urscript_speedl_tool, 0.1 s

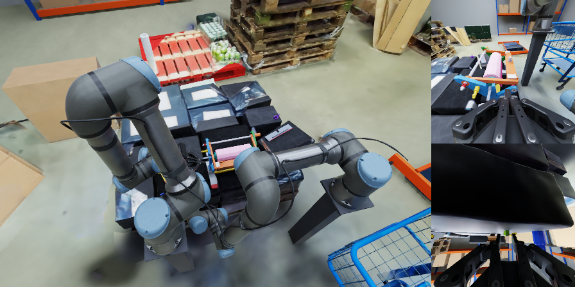R -221 1133 516, -46 50 74, -85 0 -53, 30. L -75 944 594, 84 50 19, 22 1 -98, 0. Camera 1146, -1 79 61, 100 1 0

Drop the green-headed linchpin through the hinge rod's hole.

speedl(in_tool([-0.003, 0.004, 0.005, 0.00, 0.00, 0.00]), a=5) # right
rq_move(167) # right
speedl(in_tool([0.000, 0.000, 0.000, 0.00, 0.00, 0.00]), a=5) # left
rq_move(255) # left
